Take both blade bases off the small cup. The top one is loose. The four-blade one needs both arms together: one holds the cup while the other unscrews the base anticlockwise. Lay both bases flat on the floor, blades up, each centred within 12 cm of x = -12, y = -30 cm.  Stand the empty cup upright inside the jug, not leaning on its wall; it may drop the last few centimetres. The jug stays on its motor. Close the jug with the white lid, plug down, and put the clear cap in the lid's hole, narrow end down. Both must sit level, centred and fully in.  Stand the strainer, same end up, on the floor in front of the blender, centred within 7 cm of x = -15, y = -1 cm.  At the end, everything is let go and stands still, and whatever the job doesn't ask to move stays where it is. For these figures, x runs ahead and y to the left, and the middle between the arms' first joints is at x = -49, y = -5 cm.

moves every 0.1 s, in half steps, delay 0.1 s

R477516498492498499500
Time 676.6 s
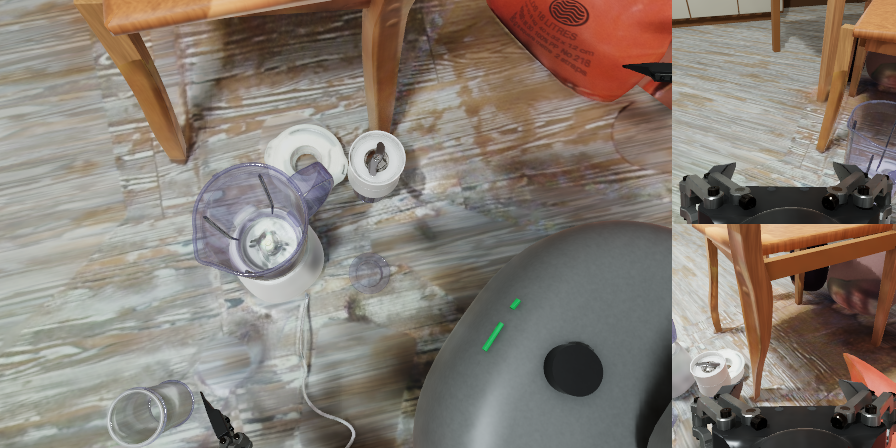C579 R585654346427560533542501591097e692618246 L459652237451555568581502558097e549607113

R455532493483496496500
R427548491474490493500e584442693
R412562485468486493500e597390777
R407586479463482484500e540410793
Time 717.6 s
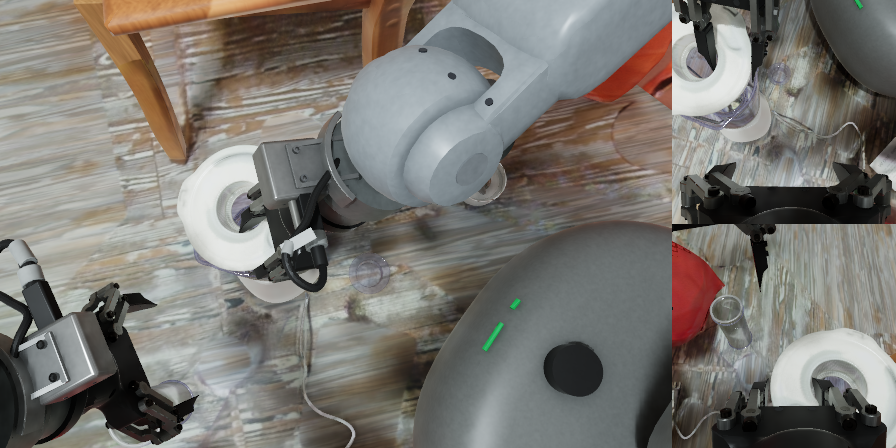C579 R475653279453588488475500597045e579563345 L462649250523596514547502412096e477546164

hold
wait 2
R500504500
R500508500499502498490
R500512500e485466489
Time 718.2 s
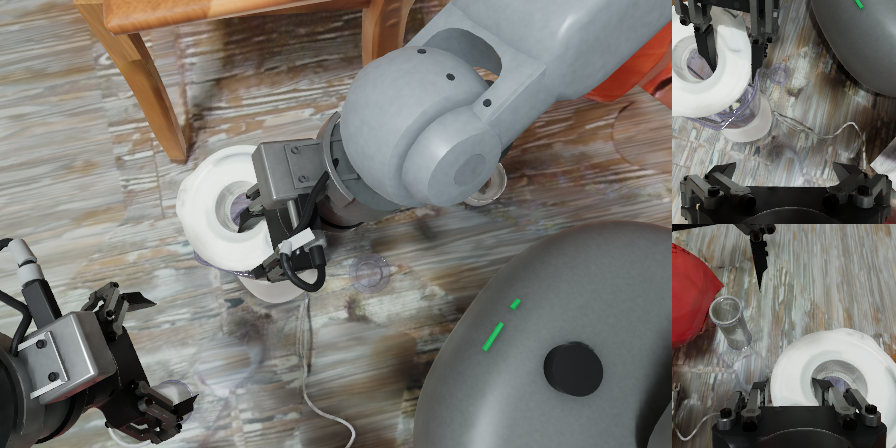C579 R475654279453588488475500597045e578562345 L462649250523596514547502412096e477546164

R497514500e483454486
R498514504503498497490
R503516500
R500512500499500498490e487468488
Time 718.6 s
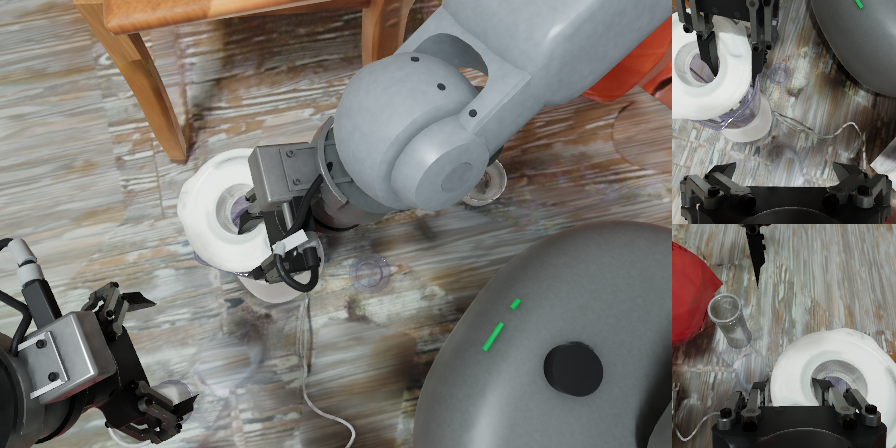C579 R475657279454588488475500597045e576557343 L462649250523596514547502412096e477546164

R500512500e486460483
R500510506
R503512500
R499510498
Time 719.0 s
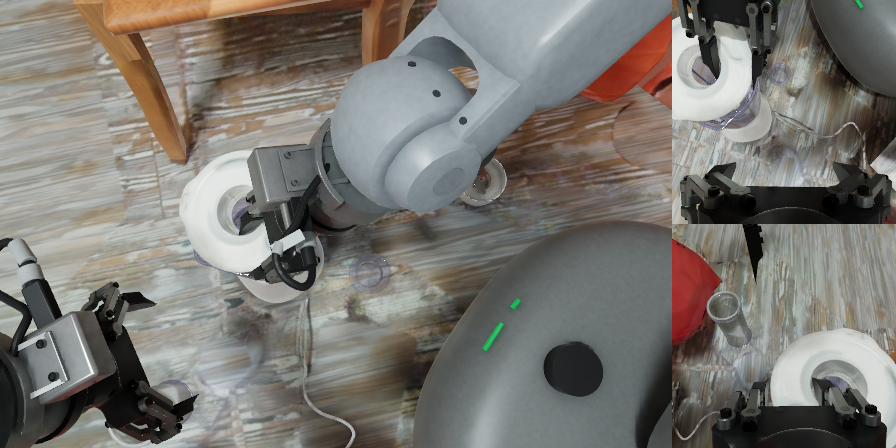C579 R475658279454588488476501597045e574553341 L462649250523596514547502412096e477546164

R499512498497500500490e491482489
R499508498e490476488
R498508504500500503490
R497510500500500506490
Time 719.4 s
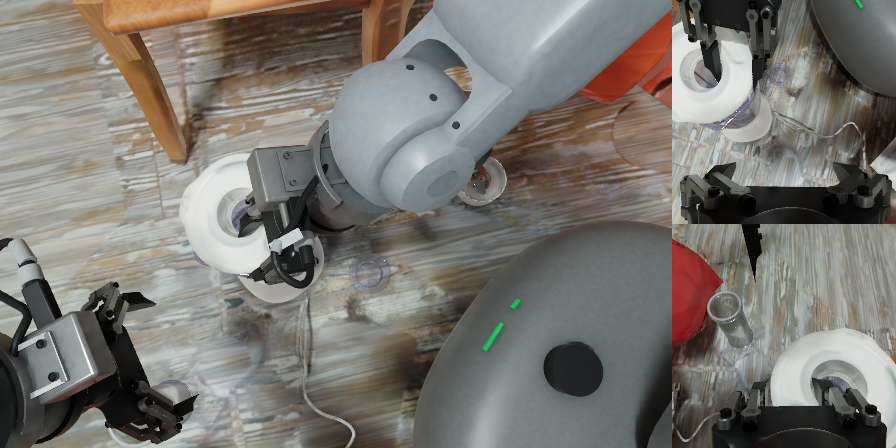C579 R474660279453587487476502597045e573551340 L462649250523596514547502412096e477546164

R500514497497500505490
R503514497496500511490
R506512500494500515490
R510512499495500512490
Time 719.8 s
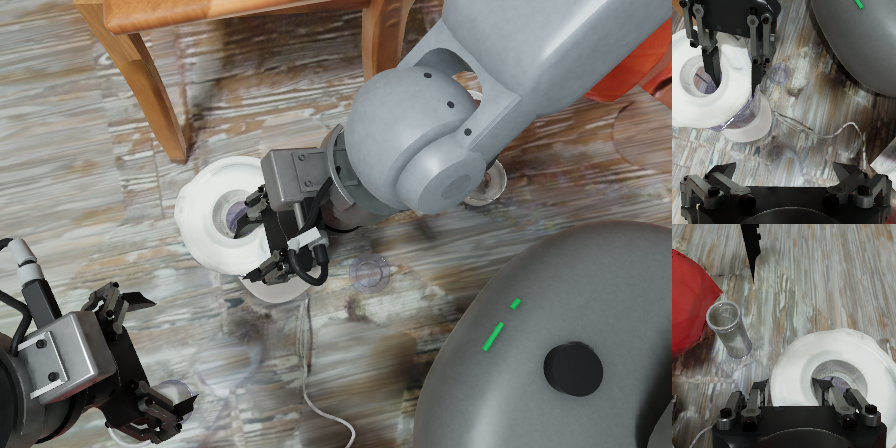C579 R473662279446583485476502597045e575554342 L462649250523596514547502412096e477546164

R508512501495500510490
R507512499498498510490
R508512501498500510490
R509512498497500505490e516530513
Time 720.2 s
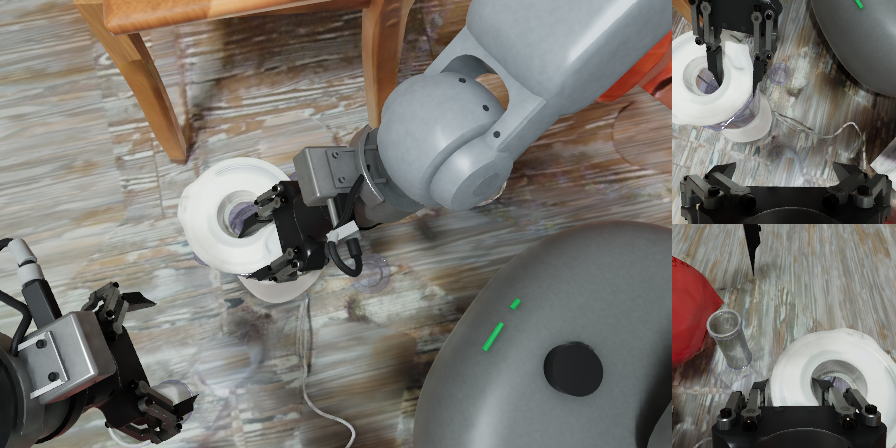C579 R473664279440578483476502597045e578558344 L462649250523596514547502412096e477546164

R507514499e512528511
R503510500
R498504501
R500506500
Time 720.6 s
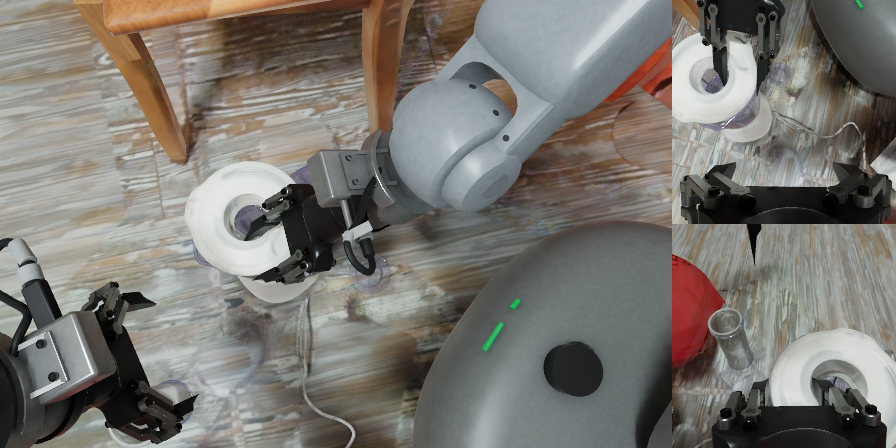C579 R475666279439578482475503597045e579562346 L462649250523596514547502412096e477546164

R500510500
R500512500
R500512500e505522503
R500512497e507524505
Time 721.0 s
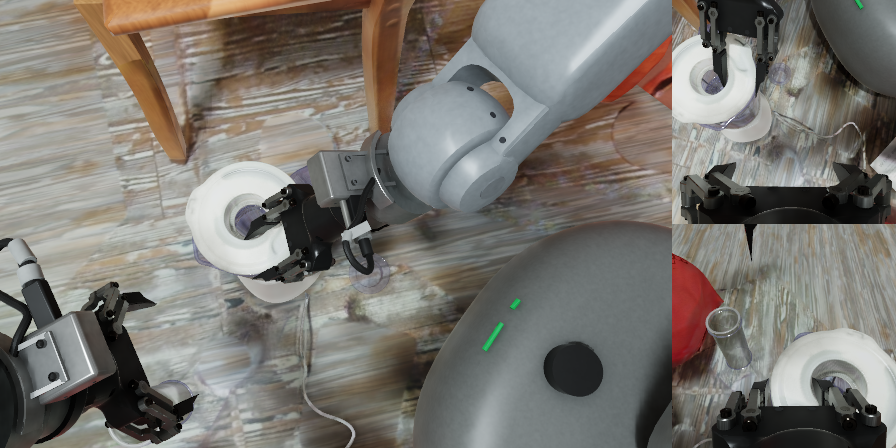C579 R474668279439578482475503597045e579563346 L462649250523596514547502412096e477546164

R500506500
hold
hold
hold
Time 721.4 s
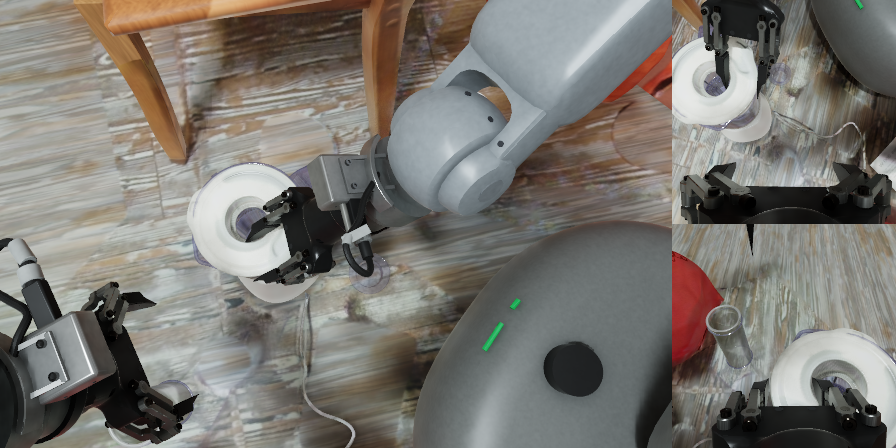C579 R474669279439578482475503597045e580566346 L462649250523596514547502412096e477546164

R500500500500500500518
R500500500500500500518
R500500500500500500516
R503500500500500500506
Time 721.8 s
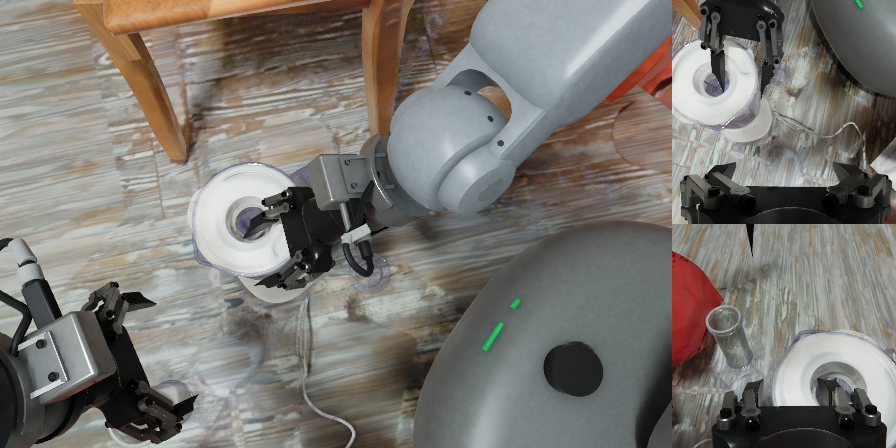C579 R474669279439577482475503597060e580566346 L462649250523596514547502412096e477546164

hold
hold
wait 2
R503484500 L517520499500502500500
R507468502 L533542496500504503500
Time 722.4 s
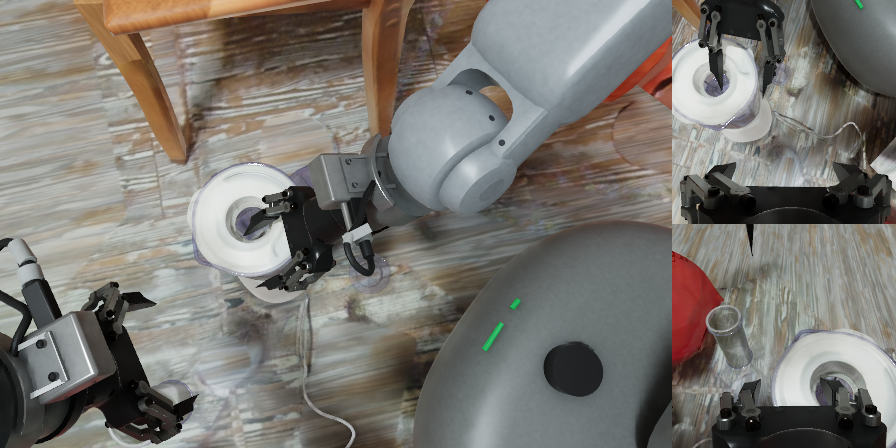C579 R475668279440578482475503597061e581564347 L463649251522596515547503412096e477547164

R512448505 L558570488498506504500
R519440510 L572586486497508505500
R539448525498500504535e564486532 L584594484495508504500
R556460539500500506535e586496540 L585594486495510504500
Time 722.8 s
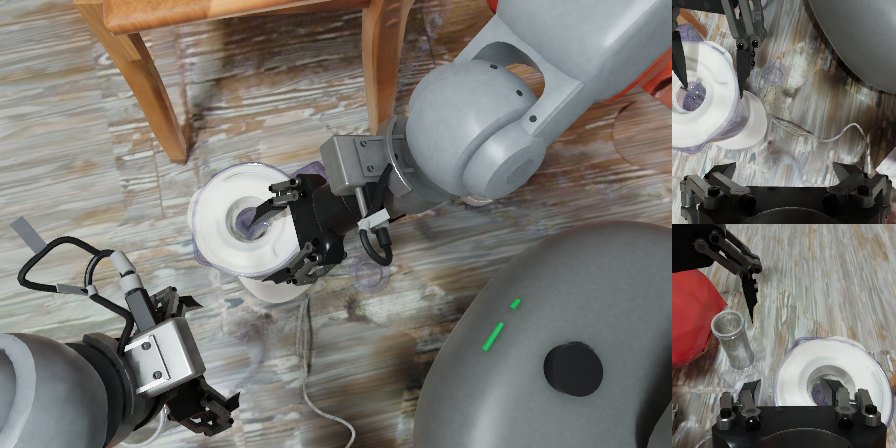C579 R479657281438577482475502597070e589560350 L475665250519597513543504410096e476550165

R583484558500500506525 L586594487494510505500
R595492569498500507508 L585594489495510507500e488548526
R607506577497502505500 L581594497497510505500e486558536
R608506579497502505500e664520524 L579594507497508505500
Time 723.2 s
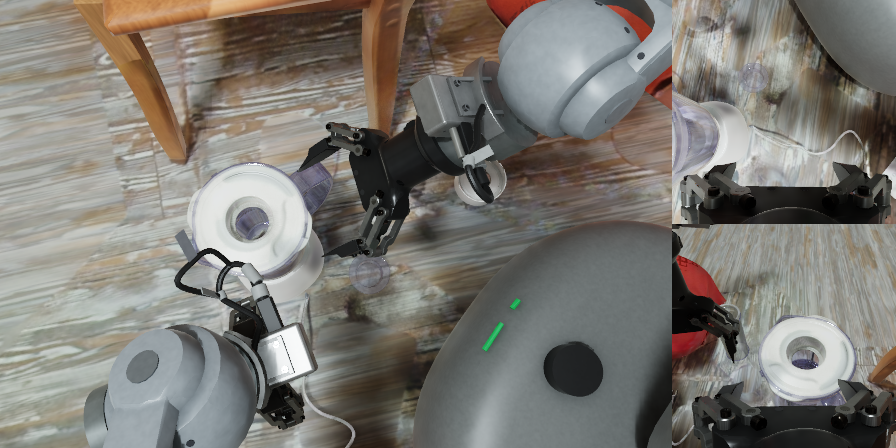C579 R496655294435573481473501596096e612560357 L490684248514599509538503407096e473558173

R608506579498502504500e674526511 L566594525495510507500
R608504582497504505500 L562596534495512507500
R605502581498502507500 L551596546496510508500
R608506582498504507500 L548594551496508508500
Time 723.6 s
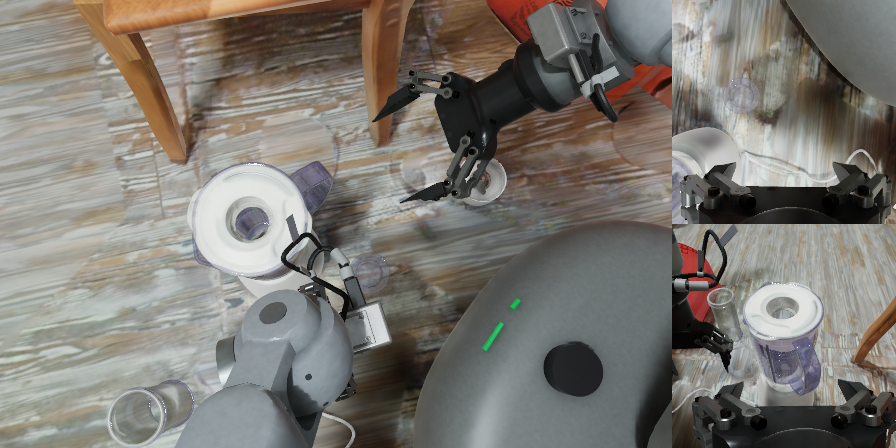C579 R517656308432570480472500596096e644563357 L503703255509599506531503405096e472570190

R604506580497504505500e665520445 L539592559496510508494e518582600
R603506578497504505500e654522431 L533592564496510508494e527584597
R586500577500506506500 L528590568496508508495
R572500567500506506500 L525586570498508507500
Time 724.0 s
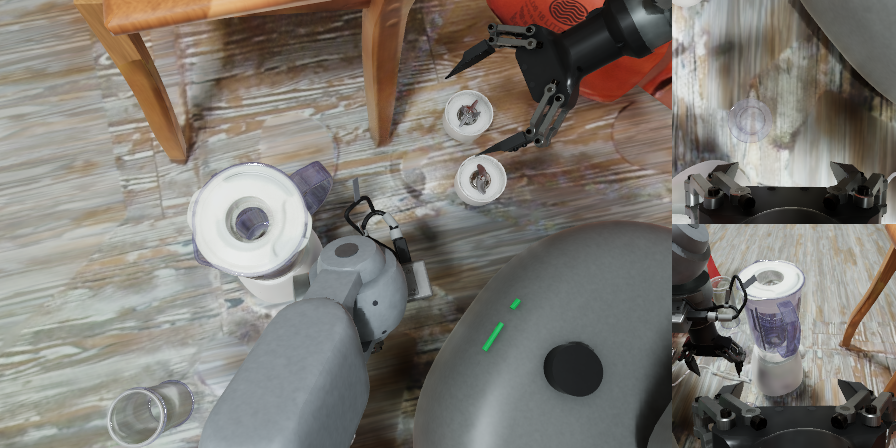C579 R536656322429567479472500596096e671565347 L511721268505600503523502403091e476584210

R550502544 L517574561500506506500
R534502534 L513564549500504506500
R514500517 L507544533
R505498509 L504528523
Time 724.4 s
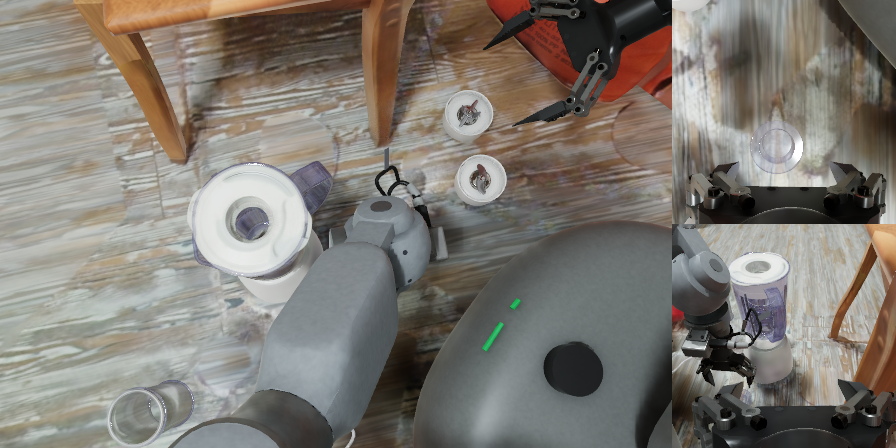C579 R544657328428566480473500596096e682566340 L515733279502600503519502402090e483594222

R500498503 L496514511
L500506503
hold
hold
